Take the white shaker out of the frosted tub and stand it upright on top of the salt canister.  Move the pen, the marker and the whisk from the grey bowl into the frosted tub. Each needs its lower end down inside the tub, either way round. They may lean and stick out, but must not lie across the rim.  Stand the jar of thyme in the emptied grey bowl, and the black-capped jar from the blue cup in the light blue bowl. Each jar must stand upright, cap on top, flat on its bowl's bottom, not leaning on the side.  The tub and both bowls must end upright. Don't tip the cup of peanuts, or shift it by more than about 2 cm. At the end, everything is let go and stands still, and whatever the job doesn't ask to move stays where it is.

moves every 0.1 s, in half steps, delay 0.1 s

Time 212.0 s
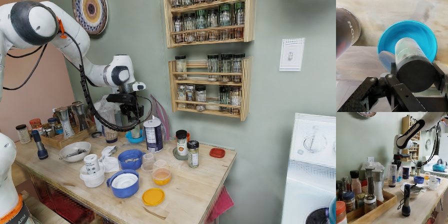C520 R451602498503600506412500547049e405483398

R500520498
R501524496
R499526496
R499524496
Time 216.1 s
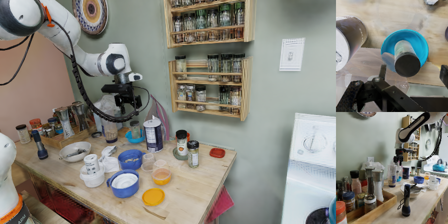C520 R447586489502600504410500543075e401475387

R470494407498492500500
R472496408498492500500
R472494406500492498500
R472492399500492498500
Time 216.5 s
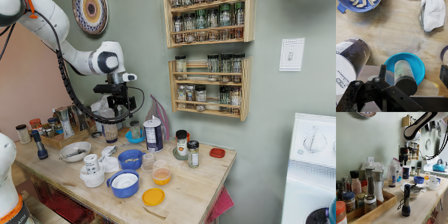C520 R442586477501600501409500541075e397470378

R478490419502494498500
R479490417504494499500
R477490413504494499500
R473492404504492499500
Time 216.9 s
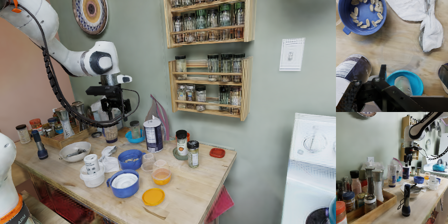C520 R438585467500600499408500539075e393468370

R479492423505494497500
R478490421505494497500
R477490416505492497500
R474492406505492497500
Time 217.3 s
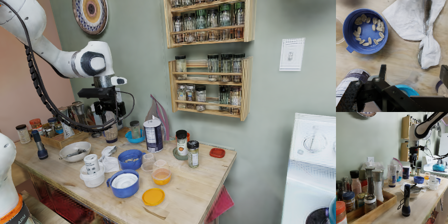C520 R434585454499600498407500536075e389465360

R481492423505494497500
R480490419504494499500
R477490414504494499500
R475492402502492498500
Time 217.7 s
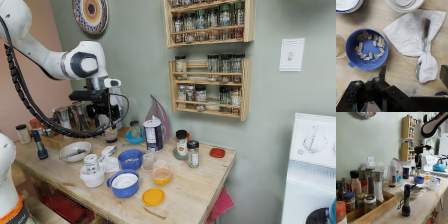C520 R430584444499600497406500534075e385465350

R480492419502494498500
R479492417502494498500
R475494412502492498500
R474496406500492498500
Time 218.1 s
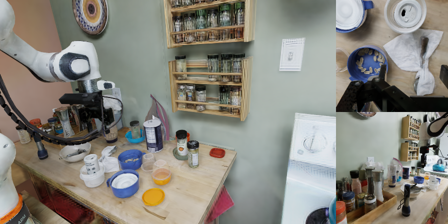C520 R426584433498600496405500532075e380466339

R482496421502494498500
R485508434502494498500
R490518445502494498500
R492524452502494498500
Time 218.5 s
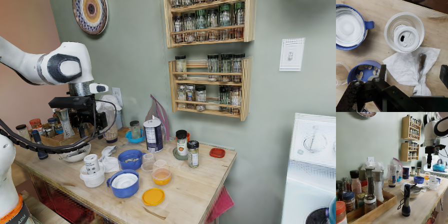C520 R422585423498600495405500530075e377468331

R497526459502494498500
R500522467504496499500
R506514481505496497500
R508514489507496497500
